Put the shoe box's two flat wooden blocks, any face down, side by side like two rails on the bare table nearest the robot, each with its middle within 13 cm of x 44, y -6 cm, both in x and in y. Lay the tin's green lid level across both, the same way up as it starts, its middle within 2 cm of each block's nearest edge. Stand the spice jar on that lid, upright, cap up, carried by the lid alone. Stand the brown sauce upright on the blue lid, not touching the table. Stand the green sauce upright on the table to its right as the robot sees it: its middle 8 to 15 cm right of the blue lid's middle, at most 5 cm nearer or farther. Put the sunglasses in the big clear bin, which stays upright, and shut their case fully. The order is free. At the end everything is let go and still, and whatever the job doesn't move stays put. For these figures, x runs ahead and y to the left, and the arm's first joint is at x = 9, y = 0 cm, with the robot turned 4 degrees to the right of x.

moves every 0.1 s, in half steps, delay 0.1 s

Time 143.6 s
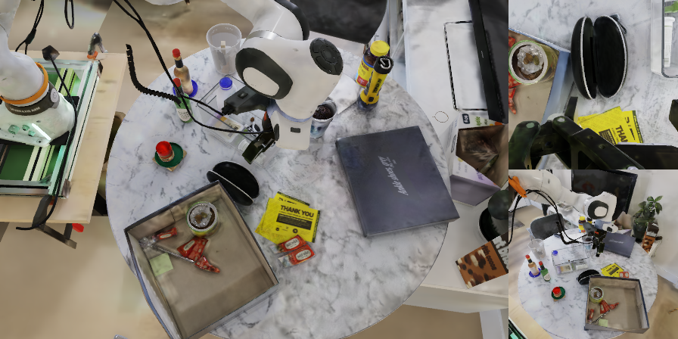C563 R504695359465594502563522574087e423590401

R482584477490494525500
R481588482490496525500
R481582485491496523500
R487554484492498519500
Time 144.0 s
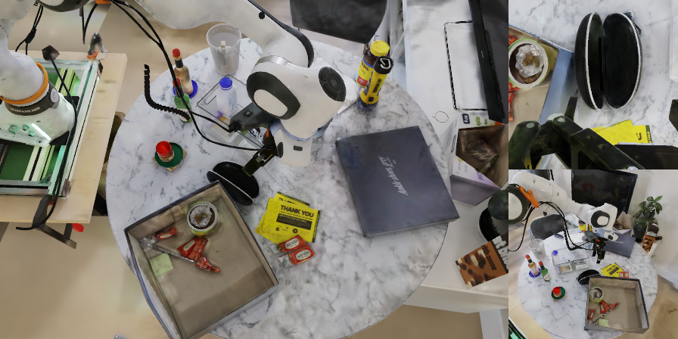C563 R502709359457590500559528575087e428598400

R489542485491498516500
R490530486493498514500
R489526488493498514500
R489522488494498513500
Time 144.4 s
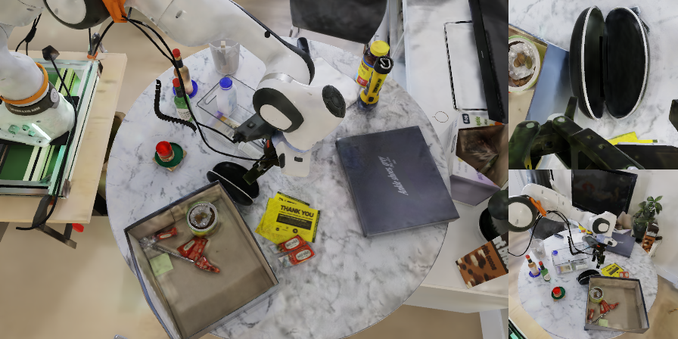C563 R501717358453588499557531576087e431606399

R492514487492500511500
R492508487493500510500
R491504489493500510500
R491504489493500510500
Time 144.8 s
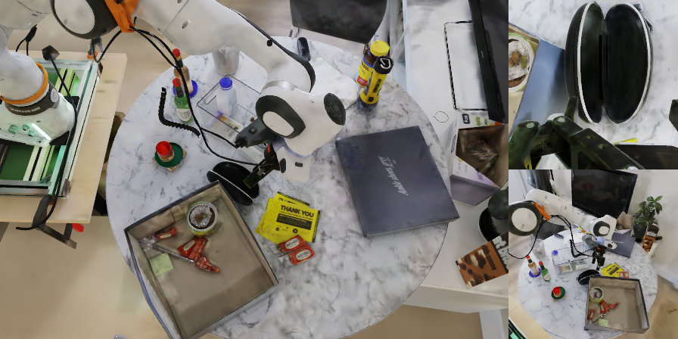C563 R500721358451587499556532576087e433610399

R490504490493500510500
R490506490492500509500
R490506490492500509500
R492500490492500509500
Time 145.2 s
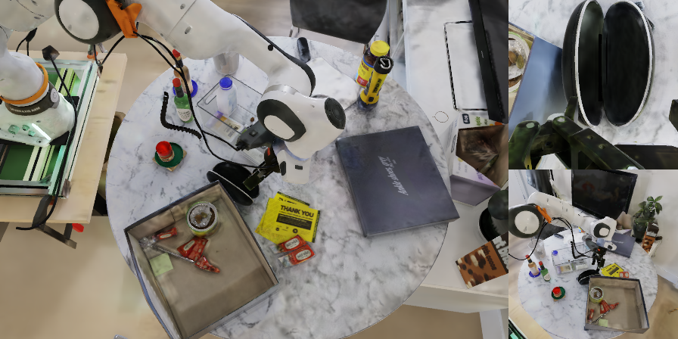C563 R500724358450586499555533577087e433612398

R492494490492500509500
R492488490493500507500
R492486490493500507500
R492484490493500507500
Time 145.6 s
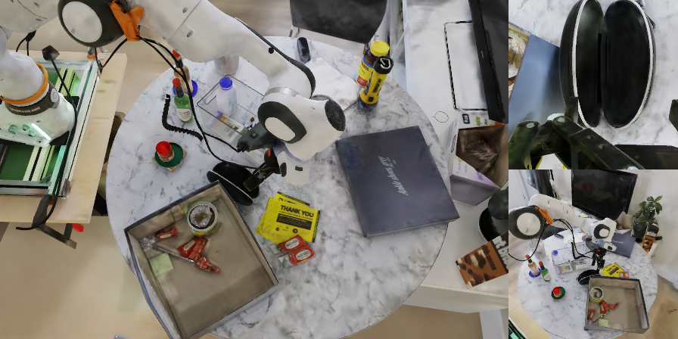C563 R500725358449586499555533577087e434614398

R492484490493500507500
R496488492492502504500
R496494495493502503500
hold
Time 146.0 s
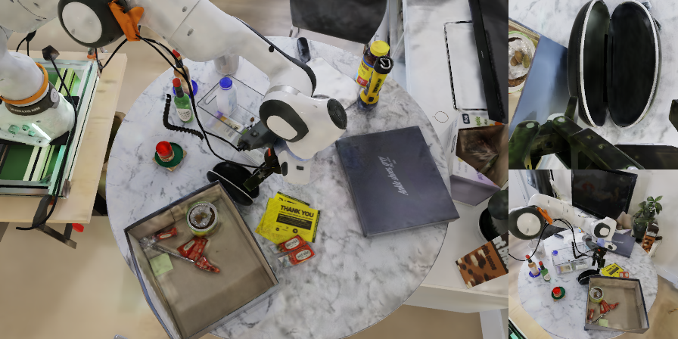C563 R499723356447585497554536576087e434614398

hold
hold
hold
hold
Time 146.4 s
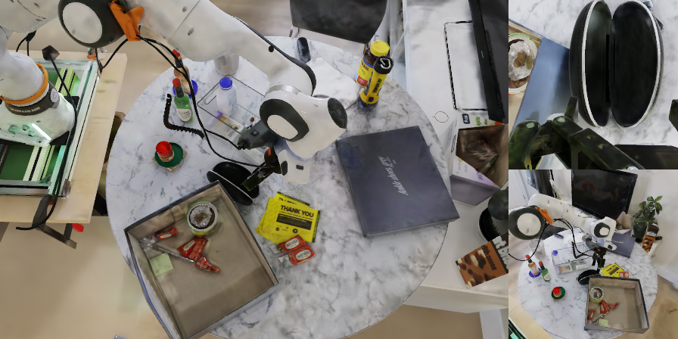C563 R499723356447585496554538575087e434614398

hold
R493510500
R486522500
R481530499
R478536500
R478536500
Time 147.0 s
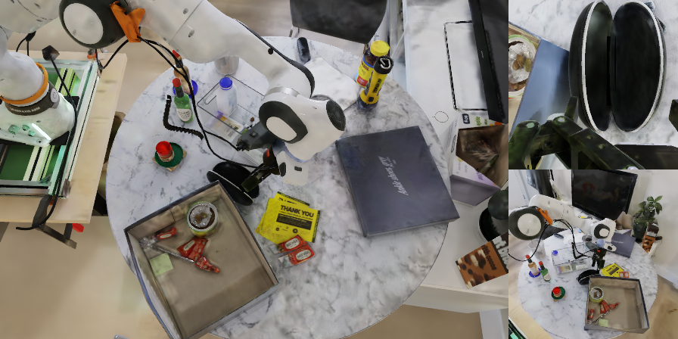C563 R497726356446584496554538575087e434615398

R480532501
R486522500
R492512501
R496506502
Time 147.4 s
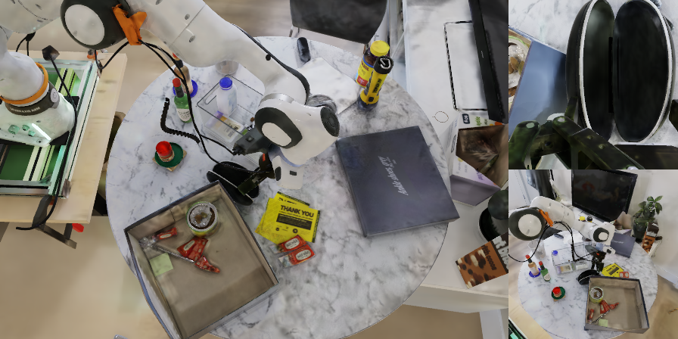C563 R495730356445584496554538575087e434615398

R498502503497498498493
R499502504494498501493
R501498506491498503484
R502502504487498508490
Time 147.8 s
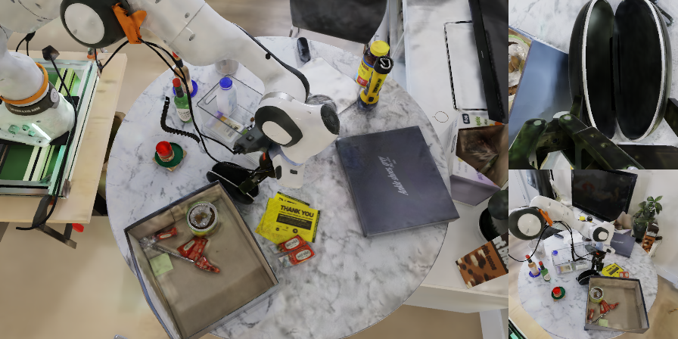C563 R495728356445584494553540574074e434615399

R505500503485498511476
R506504502484500513484
R511504498482500512487
R512508496482500512500
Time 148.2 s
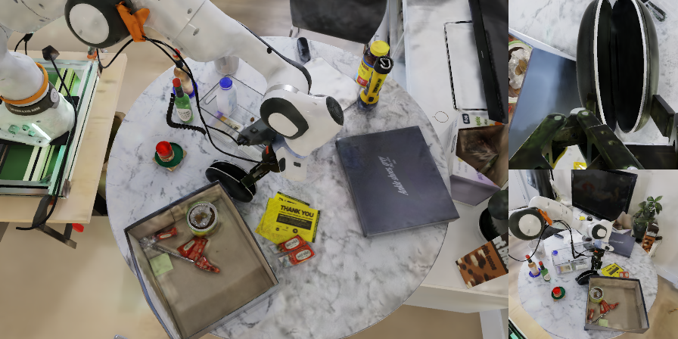C563 R496727358442581489552547572054e435618400

R510510492486498510500
R508508491491498506500
R507506493495498504534
R505504493496498502534
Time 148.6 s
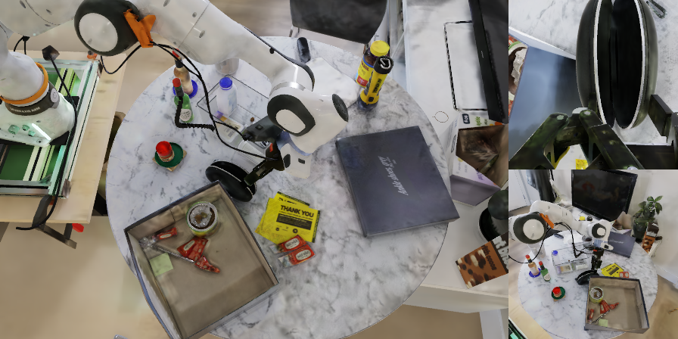C563 R497728358440578485550551570057e435622400

R502502494498500503531
R502498494498500503521
R502498494499500502512
hold
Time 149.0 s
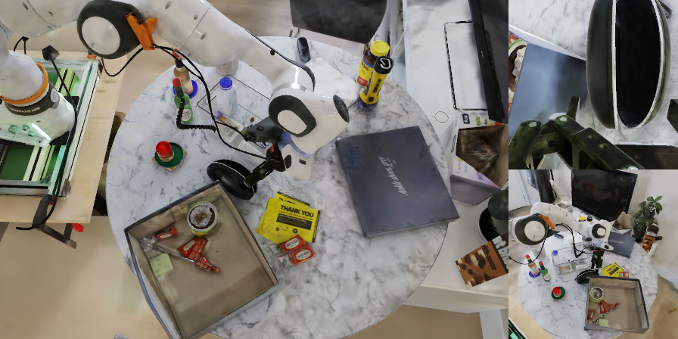C563 R497728357439577484549553569088e436624400

hold
hold
R499500504
R499500504
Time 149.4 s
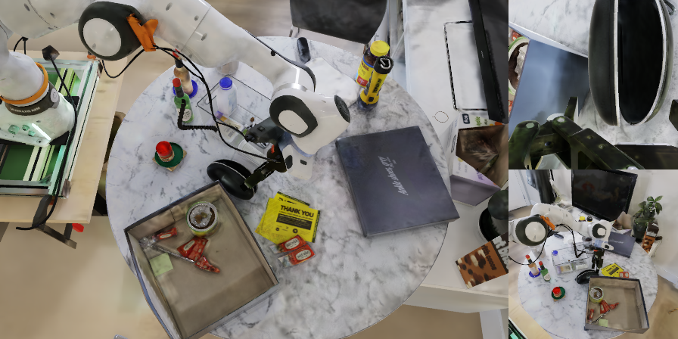C563 R497728356439577484549553569088e436625400

R499500504
hold
hold
hold
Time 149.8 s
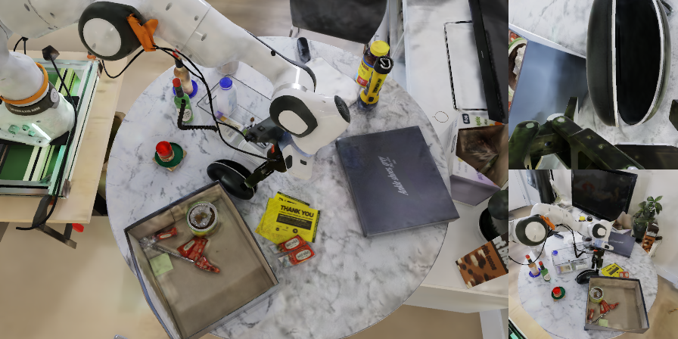C563 R497728357439577485549553569088e436625400

hold
R499508502502498504500
R499516502506498509500
R498524499506498509500
R497534493507498507500
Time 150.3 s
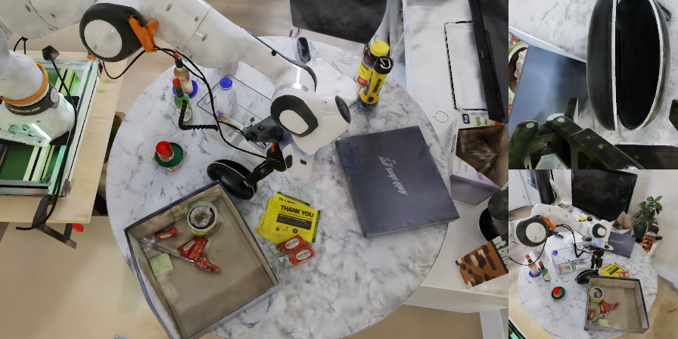C563 R496728358436575485547554570088e436627399

R495536489505498503500
R492532490
R495522494
R502512497
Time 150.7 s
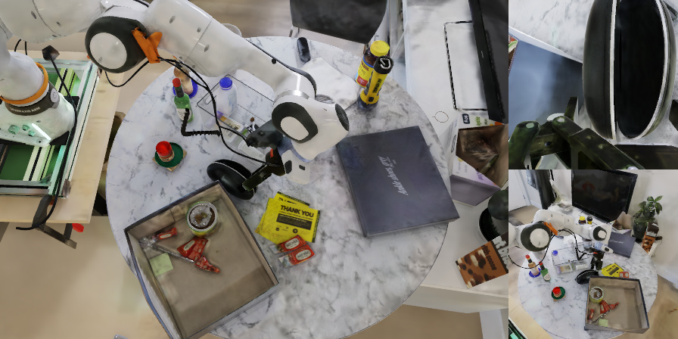C563 R494733357434574485545555571088e436632398

R504508498
R504506498503500495491
R504506498503500495491
R507504497503500495486
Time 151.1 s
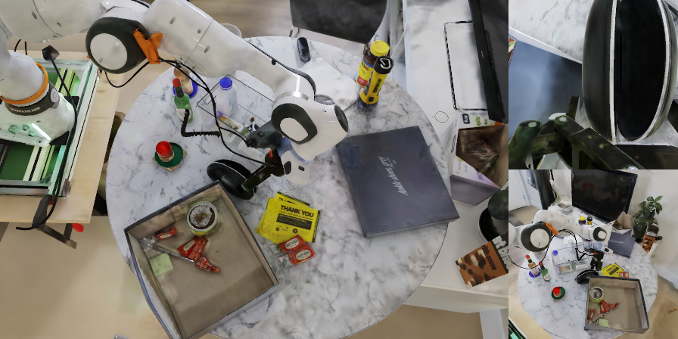C563 R494733357434574485545555571078e436632398

R508502499503500495492
R510498500504500498485
R513496499504500498491
R516494499504502498485
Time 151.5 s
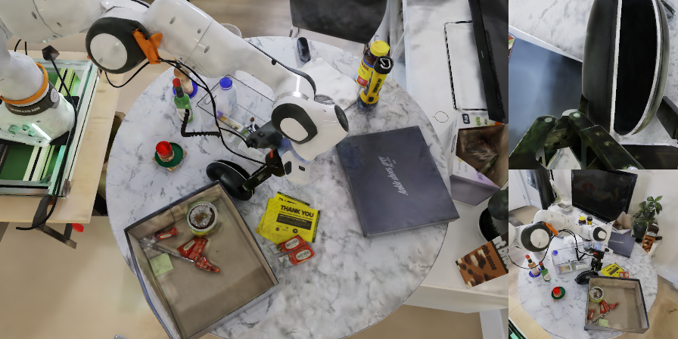C563 R495733357435574485545554571062e436632398

R513494499504502498491
R510498500503502500466
R506502499503502500473
R504504501503500500476
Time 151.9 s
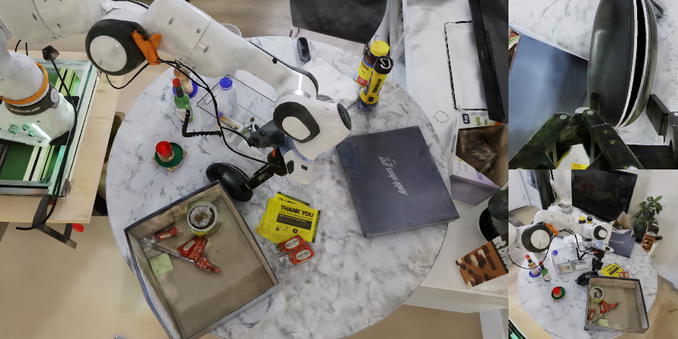C563 R497731356435575485546554571040e436633397

R502506501503500500486
R502508501
R500508500
R500508500
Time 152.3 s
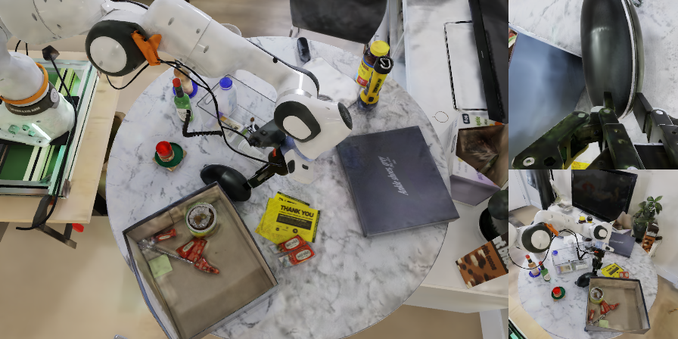C563 R497731357435575486546553571026e436633397

R500508500
R500508500
R498506499
hold
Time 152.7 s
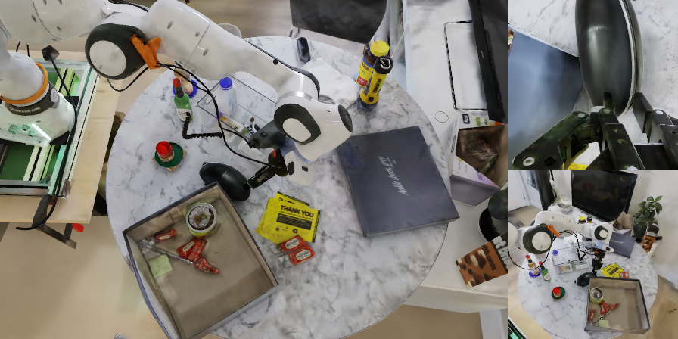C563 R497732357435575488546552572026e436634396

hold
R502496497
R502494497
R502494497
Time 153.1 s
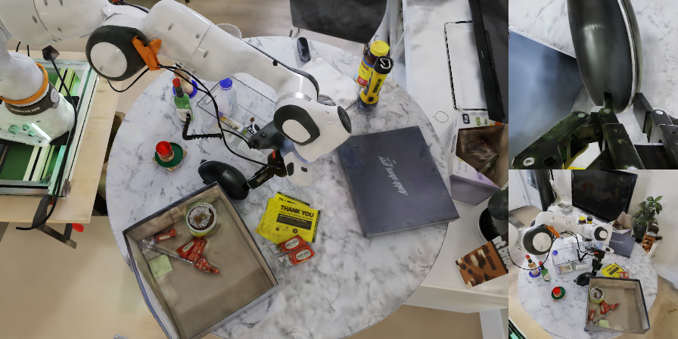C563 R496733357435575487546552572026e436634396

R504494498
R504496498
R503496500
hold
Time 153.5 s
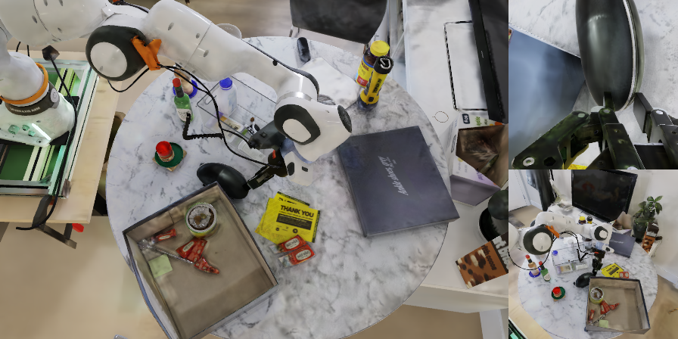C563 R497732357435575487546553572026e436634396

hold
hold
R510482502508496491500
R519466504517490483500
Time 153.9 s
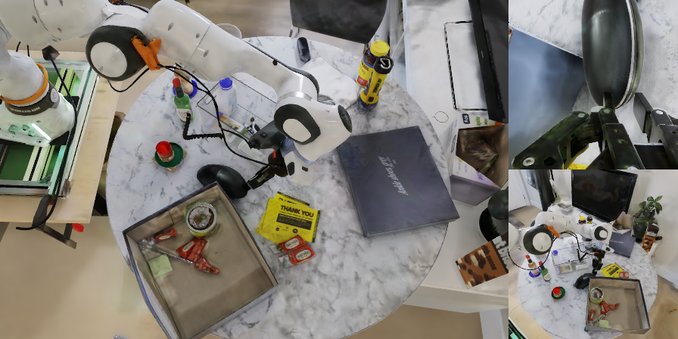C563 R498732356436576486546552572026e436632396

R512446504527484475540
R495430507535484471540
R473422511541482470540
R453422516543484469540
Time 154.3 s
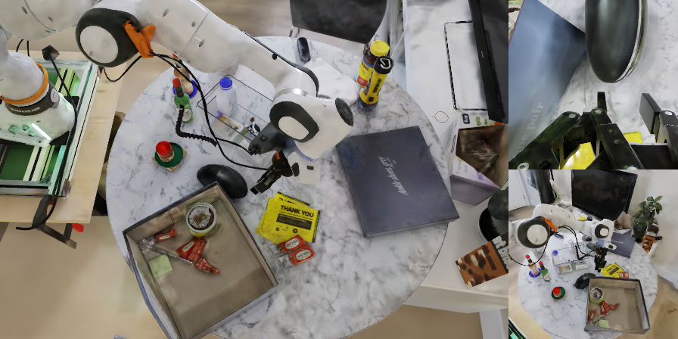C563 R504726353449585488544538582048e434620397

R436430526543484469540
R428440533543484466531
R414452547527488461522
R403460559512492455512
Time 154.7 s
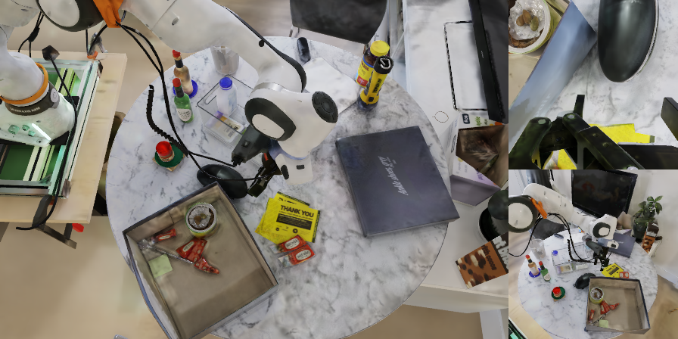C563 R501718352465593497539517591085e427597398

R387468572500496451500
R365476589496498453500
R358492574499500473500
R362508548501504491500
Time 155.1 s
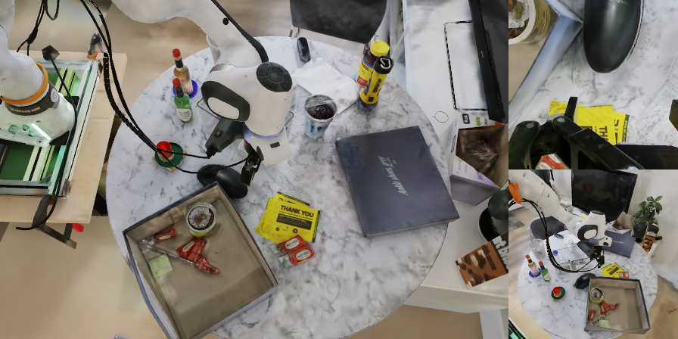C563 R496712361491599493537510592088e415579402

R401508516501506498500
R428502506494506484500
R435500509490504469500
R439500511491504472500
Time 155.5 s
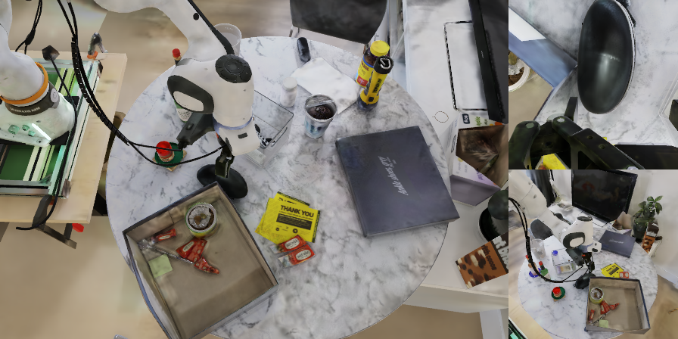C563 R486715364497600492537509593088e408572404

R434508515491504472500
R440510509492506473500
R447514502492506473500
R454514500494508477500
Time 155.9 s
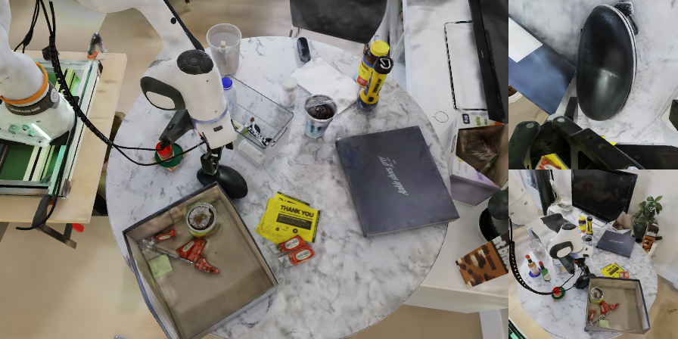C563 R479718367511598486536509593088e405569405

R462514498497508481500
R471512492499508484500
R476512486498508486500
R478514482498508489500
